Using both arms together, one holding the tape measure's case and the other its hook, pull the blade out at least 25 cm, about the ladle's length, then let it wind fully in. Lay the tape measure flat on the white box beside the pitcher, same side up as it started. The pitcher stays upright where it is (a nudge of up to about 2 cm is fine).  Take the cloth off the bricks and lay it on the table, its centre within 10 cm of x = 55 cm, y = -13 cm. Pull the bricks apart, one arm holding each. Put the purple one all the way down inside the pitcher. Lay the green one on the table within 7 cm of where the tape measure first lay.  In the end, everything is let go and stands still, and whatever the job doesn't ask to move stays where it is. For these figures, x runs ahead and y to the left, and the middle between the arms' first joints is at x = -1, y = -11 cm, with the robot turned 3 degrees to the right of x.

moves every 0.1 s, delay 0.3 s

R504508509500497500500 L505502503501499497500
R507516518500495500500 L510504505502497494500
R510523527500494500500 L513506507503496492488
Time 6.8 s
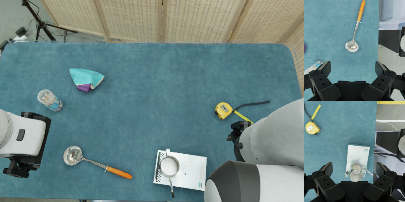C569 R549638267499600499496499400085e545554150 L426640273499600501492501400085e419555155

R511523528500493500500 L513507507503497492488
R508516521500494500500 L511505506503498493491
R508517520500494500500 L511505506502497493490
R508518524500493500500 L512505507503496492490
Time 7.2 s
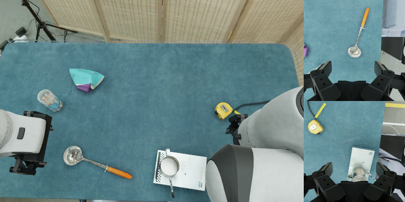C569 R552645274499600499504499400085e546551158 L430641275507600504496504400078e418554155

R511523528500493500500 L514506508503496491493
R508515519500495500500 L510505505502498494500
R506513517501495500500 L510505505502498494490
R507515520501494500500 L512505508503497492490
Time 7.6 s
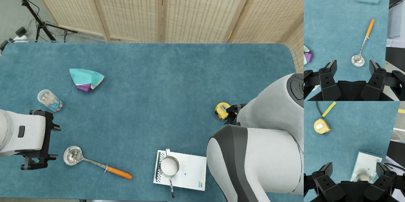C569 R556653283500600499514499401085e547548171 L435643278517598509502508400063e416554156

R511524528500493500500 L514507508504496490493
R508517520499495500500 L509505505502498494500
R505513518500496500500 L510504505502498495491
R506515520501494500500 L513504508503497492491
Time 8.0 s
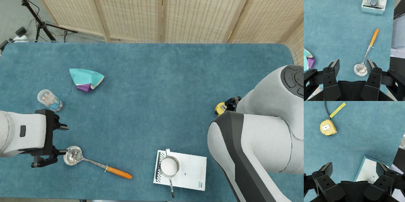C569 R560660291500600500522500403085e548546183 L439645280527595513508512401053e414554157

R511525527500493501500 L515507509504496490493
R508518519500495501500 L509506505502498494500
R506514517500495500500 L509503505502498495490
R506517518500494500500 L512503508503497492490
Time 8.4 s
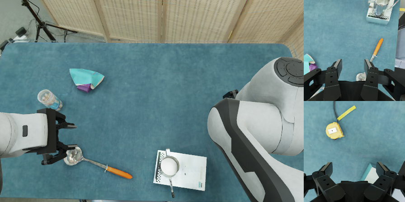C569 R563668299500600500530500405085e549547195 L444647283536592518513515402044e412554159

R509528525500493500500 L515507509504496490491
R507519518500495500500 L509507505502498494500
R505515515500496500500 L509504506502498495490
R506518516500494501500 L511502508503496492490
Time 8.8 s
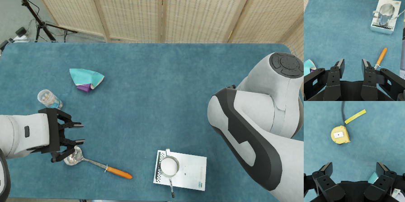C569 R566676307500600499539499408085e549550207 L449649285544587523519517403034e409553161

R509531522500493501500 L515506509504496491493
R506522516501495500500 L509507504502498495500e498497511
R503514512501496500500 L507503505502498495491e500497510
R502513510500495500500 L507502506502498494491
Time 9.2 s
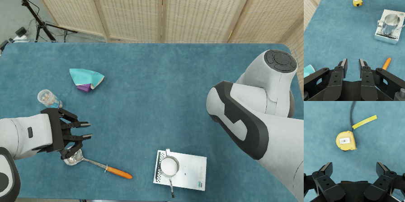C569 R569685314500600499546499411085e550554218 L453650288551581529525518405024e406552165

R506521512500496500500 L509504505502498495490
R505520512500497500500 L507505504501498496500
R501507507 L503501503
R501504505500498501500 L502501503501499498500
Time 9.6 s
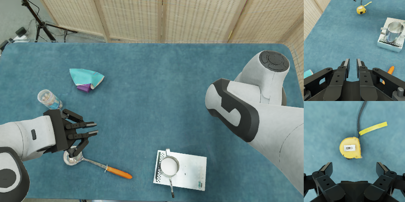C569 R571692319500600500553500415085e550559227 L456652290557576533529518406015e404551168

R502506504 L503501503501499498500
R502509505500498500500 L505502503
R501508506 L503502503501499498500
R501506505500498500500 L503501503
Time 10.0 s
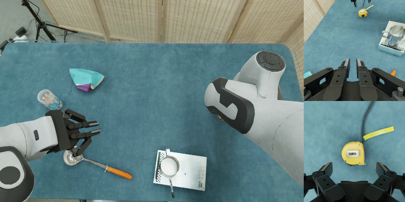C569 R572697322500600500555500417085e551562232 L458652291559573535532518407014e402551171

R502506505 L503502502501499498500
R502507505500499500500 L503503502
R501506503 L502502502501500498500e505498505
R501503502 L501500502e506498502
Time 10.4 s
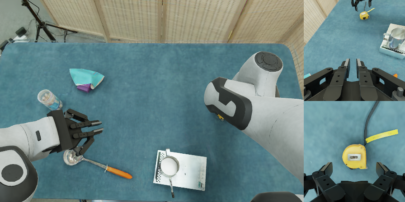C569 R573700324500600500558500418085e552564234 L460653291560571536534519408014e402551173

hold
hold
hold
hold
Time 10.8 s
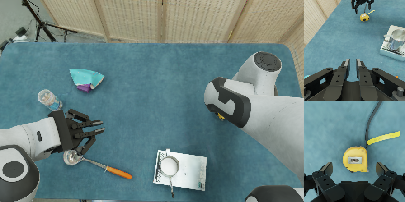C569 R573701324500600500558500419085e552565236 L460653292562570537534519408014e402550174

R500508500500498500500
R501515500
R502520501500498500500
R501516501
R500511502
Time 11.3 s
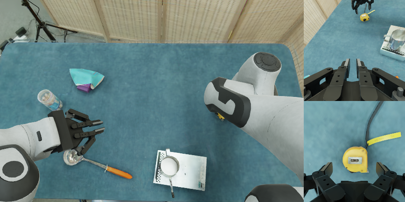C569 R573703324500600499559499420085e552566237 L460653292562570537534519408014e403550174

R500508501
R501508501
R501507501
R500507501501499500500
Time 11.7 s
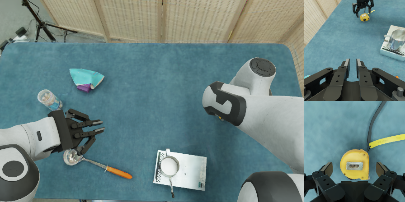C569 R573709324500600499561499420085e553569240 L460653292562570537534519408014e403550174

R499507501
R500506500
R500504500
R500502501500500501460
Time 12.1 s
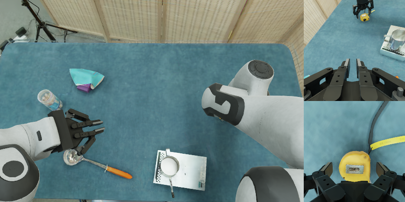C569 R574712324500600500561500421085e553571242 L460653292562570537534519408014e403550174

R500501501500500501460
R501500501500500500460
R500500500500500500460
R499500500500500500460
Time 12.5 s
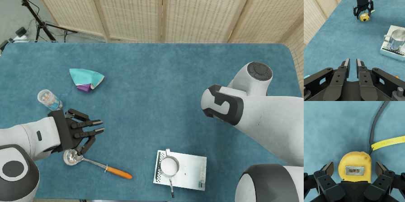C569 R573713324500600500561500421076e554571242 L460653292562570537534519408014e403550174

R500500499500500500460
R500500500500500500460
R500500500500500500460
hold
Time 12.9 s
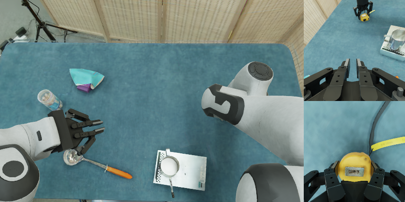C569 R574713324500600500561500421057e554571242 L460653292562570537534519408014e403550174

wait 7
R500488500 L504502502501498498500
R500475500 L507503504502497495500
R497463499500503500490 L511505506503497494500
R496461498500505499490 L510505507503497493500
R496476498499504499490 L507503506502498495500
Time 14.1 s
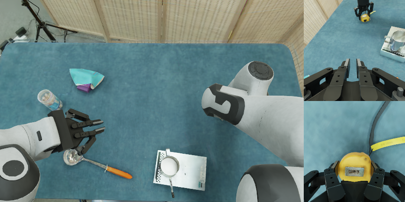C569 R573710325499600500561501421057e553569240 L462654292563567539537518409014e402550176

R493477498499507499490 L509504506503498494500
R491473499500512500490 L513505508504496491500
R492477500501508500490 L510505506503497494500
R490479497500510500490 L510506507503497495500
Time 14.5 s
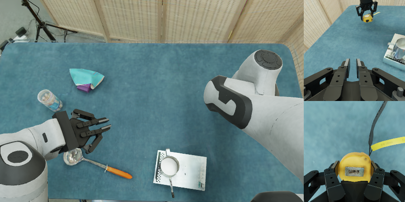C569 R571698324500600499554500416057e551563233 L465655295567560543541517411014e402549182

R489482497499516499490 L513502509504496491500
R483471498500517499490 L516508510505495489500
R482466498500517500490 L517511509504495490500
R484474496500518500490 L516506511505495489500
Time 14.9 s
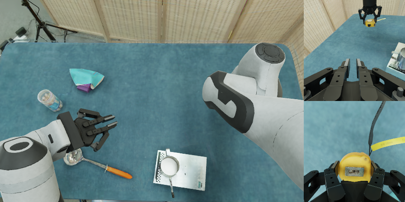C569 R567689324499600500537500407057e549559228 L470656298571550549548516414014e406548189

R482479497500518499490 L516506510505495489500
R475484497500517499490 L515508510505495490500
R473486496500517500490 L515508509504494490500
R473490496500518500490 L516507509504494490500
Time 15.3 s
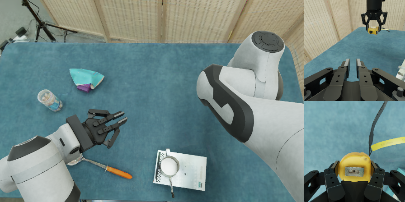C569 R560678323499600500514500401057e547555222 L477659301575536556555513418014e413547197

R472492496500518499490 L515507509505495490500
R469493496500518499490 L515508509505495490500
R469493496500517499490 L515508510504495490500
R470493496500517500490 L516507511504495492500
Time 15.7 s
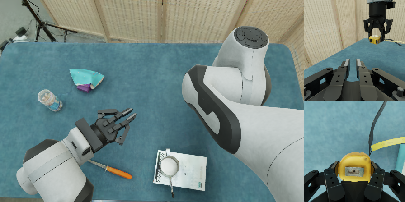C569 R546673322499600500484500401057e544553217 L484662306575519564564507423014e424549208

R470493496500518500490 L517505512503496492500
R470493496500518500490 L515504512503497494500
R473493497500516500490 L513503512502497496500
R483495499500510499490 L508502508501498498500
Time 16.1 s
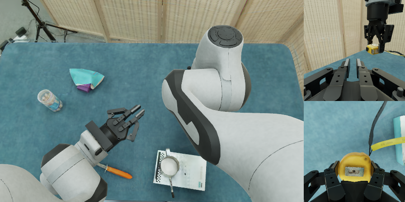C569 R534671321499600500461500408057e542553216 L490665309573507568568503427014e434552216

R487495499500508499490 L507501506
R488496499500509500490 L504500505500499499500
R486496499500507500490 L505500506
R488496499500506500490 L505501504
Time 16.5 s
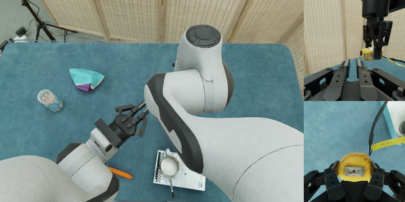C569 R523669320500600500442500419057e540552215 L495666313571501570570500429014e442555221

R494497500500504500490 L502501503e498501505
R496497500500503500490 L502501503e497501504
R495497500500504500490 L502500504
R492496500500504500490 L504500503
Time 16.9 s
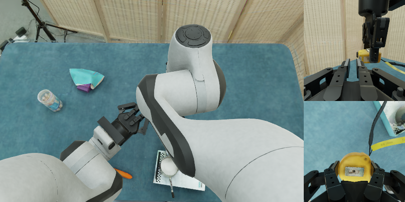C569 R518668319499600500435500424057e539552214 L497666315571500570570499429014e443556222

R492496500500504500490 L504501503
R493497500500504499490 L503501504
R496498500 L502501503
R499498500
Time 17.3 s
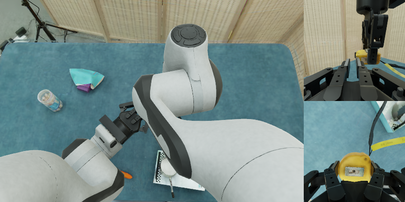C569 R516668319499600500431499427057e538552214 L498666316571500571571500429014e443556223

R501499501
R502499501
R501499501
R501499501
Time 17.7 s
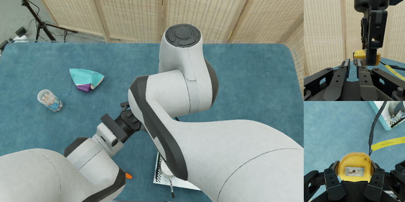C569 R514667319500600500429500429057e538552214 L499666317571500571571500429014e443557224

hold
hold
hold
hold
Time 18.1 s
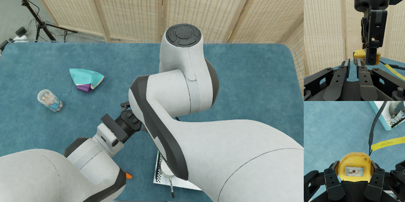C569 R515667319500600500429500429057e538552214 L499666317571501571571500429014e444557224

L502499502
L504499504
L503500504
L503501504
L504502504
L505500505
L505501504
L504501504
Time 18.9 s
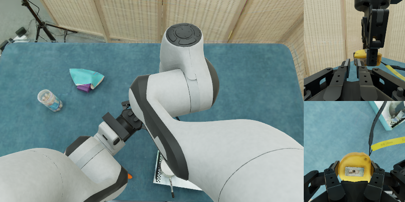C569 R515667319500600500429500429057e538552214 L500666318570501571571500430014e444557224

L502501503e497502505
L501501502e497501505
R498500499 L500501502
R498499499
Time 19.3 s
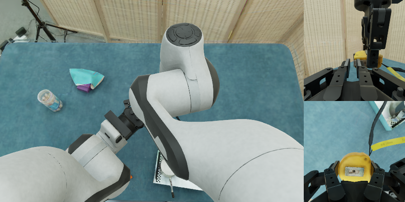C569 R515667319501600500429500429057e538552214 L502666319571501571571500429014e445557224

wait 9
L501501501500500500491
L500501501500500500491
L499501501500500500489
L500501501500500500495
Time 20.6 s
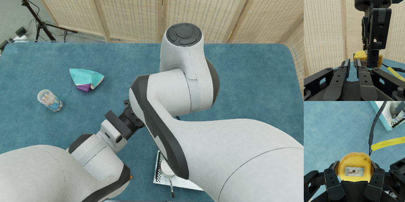C569 R515667319500600500429500429057e538552214 L502666319570500571571500430012e444557225

L500501502500500500495
L499501502
R503500497 L496501505
R505500494 L493501507
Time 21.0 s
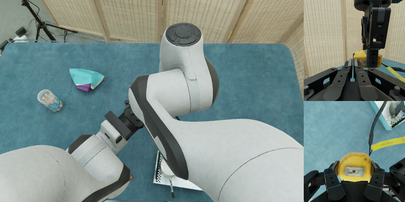C569 R515667319500600500429500429057e538552214 L501666319570500571571500430003e444557225

R513500488 L486501515
R518500485 L481501521e491504513
R522501482 L476501526e490506516
R522501481 L475502526
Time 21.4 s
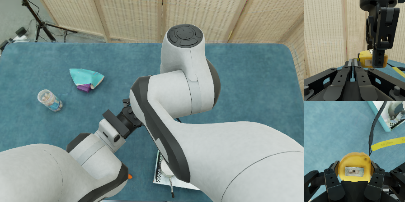C569 R516667317500600499429500429057e539551212 L498666322570500571571500430003e443558226

R516501488 L486502516
R518501488 L486502516
R521501487 L480501519
R519501488 L479501519
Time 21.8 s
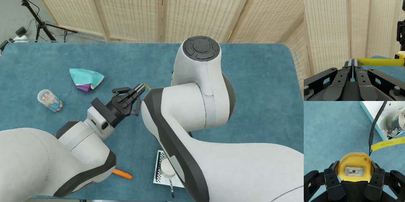C569 R523667309500600499429499429057e542549206 L490666331570500571571500430003e440559231

R517500491 L484501516
R514501493 L489502512
R517502491 L485501515
R516501492 L486501513
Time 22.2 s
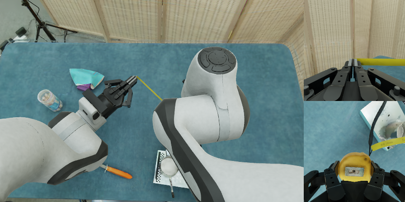C569 R528667303500600499429499429057e544548200 L483666337570500571571500430003e439561234

R509501497 L493501506
R508501499 L495501505e494502505
R509501499 L493501505e494502505
R511501497 L491500507
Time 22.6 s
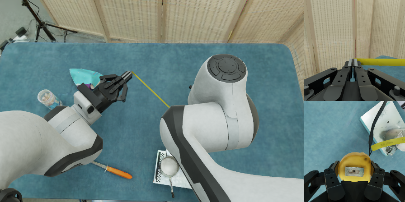C569 R532667299500600499429499429057e546547196 L479666342570500571571500430003e438562236

R510501497 L494501506
R509501498 L495501506
R509501498 L493501507
R509501499 L493500506
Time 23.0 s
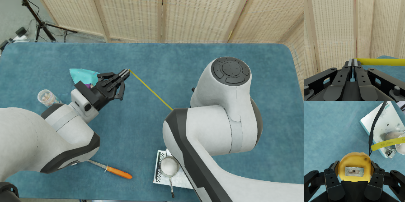C569 R534667298500600499429499429057e546547195 L476666344570500571571500430003e437563238

R507500500 L496501503
R505501502
R505501502
R505501502
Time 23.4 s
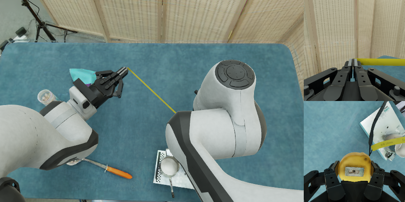C569 R536667296500600499429499429057e547547193 L475666346570500571571500430003e437564239

R505501502
R504501502
R502501501
hold
hold
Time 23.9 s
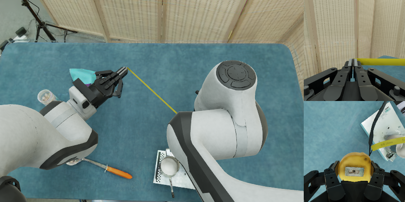C569 R537667297500600500429500429057e547547193 L474666346570500571571500430003e437564239

hold
R495500506 L507500493
R488500512 L513500487
R480500519 L521499479
R476500522 L524498476
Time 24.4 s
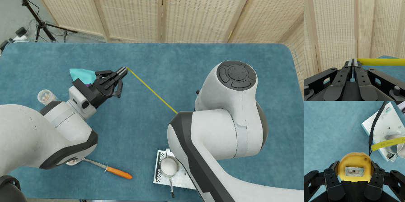C569 R537667297500600500429500429057e546547195 L475666346571500571571499429003e437563238

R476499522 L525499475
R476499522 L525499475
R475499522 L524499475
R477499521 L522499476
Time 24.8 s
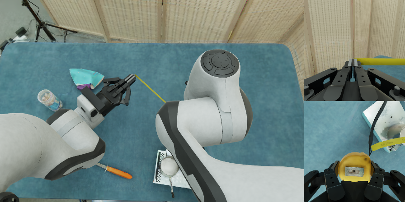C569 R529667305500600500430501429057e544548201 L483666338571500571571500429003e438562235

R485499513 L514499485
R489499509 L511499488
R490499508 L510499489
R487499510 L513500486
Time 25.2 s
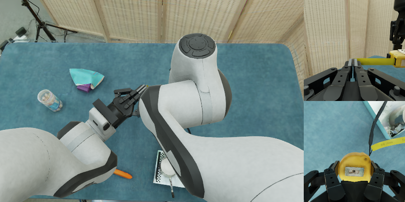C569 R520667314501600500430501429057e540550209 L493666328571500571571500429003e440559230

R491500506 L508500491
R495499503 L505500494e495498499
R496499501 L505499494e494498499
R496499502 L505499493
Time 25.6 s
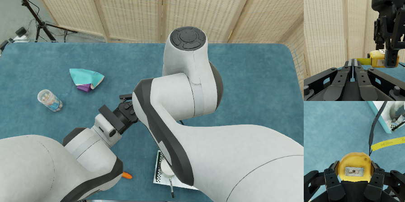C569 R516667318501600500430501429057e539552213 L497666323571500571571500429003e440558228

R495499502 L505500493
R497499502 L504500495
R497499501 L504500495
R497499501 L504500495
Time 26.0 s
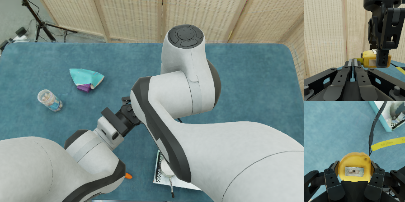C569 R516667318501600500430500429057e538552214 L499666322571500571571500429003e439558228

R497499500 L504500494
R497499500 L502500496
R498499500 L500500498
R498499500
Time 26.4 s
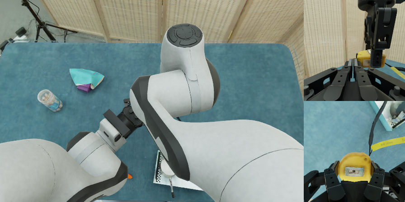C569 R515667319501600500430500429057e538552214 L501666320571500571571500429003e440558228

R498499500
hold
hold
hold
hold
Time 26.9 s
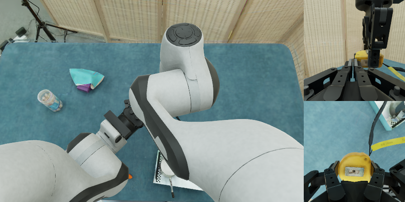C569 R515667319500600500429500429057e538552214 L501666320570500571571500430003e440557227

L499500500500500500514
L499500499
L496500496500500500512
L495498494
R502501501 L487498488501501501500
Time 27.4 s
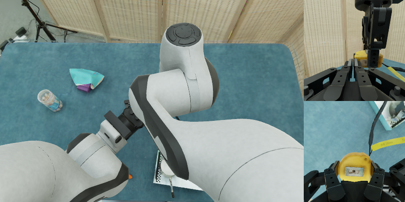C569 R515667319500600500429500429057e538552214 L501666319570501571571500430014e440557227

R503501503 L481499484
R507501502 L476499489499503504500
R508501501500498501490 L476500496498506508500
R511502493500495501490 L477501510497508513500
